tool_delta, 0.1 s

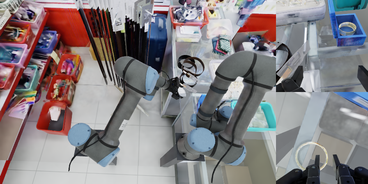R 522 1199 347, 0 100 0, 93 0 36, 23. L 351 1130 601, 81 58 -7, -13 6 -99, 87. Camera 1241, 0 88 47, 100 0 0

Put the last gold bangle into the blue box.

R499501500500500501501 L500500500500500500501
